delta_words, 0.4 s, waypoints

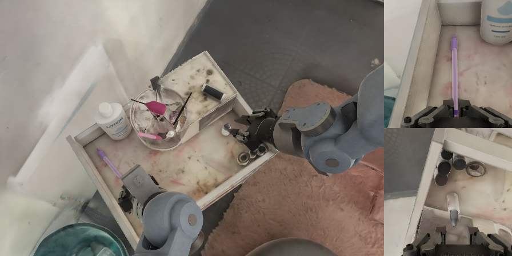R 95 780 228, -42 85 32, -60 1 -80, 27. L -157 864 107, -42 85 31, 74 13 66, 7. Camera 876, 0 96 28, 100 0 0

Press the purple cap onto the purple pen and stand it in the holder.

R left 22 up 22 near 32 tipnear 2 ccw 1 tipright 1 close 1 L tipaway 0 close 7
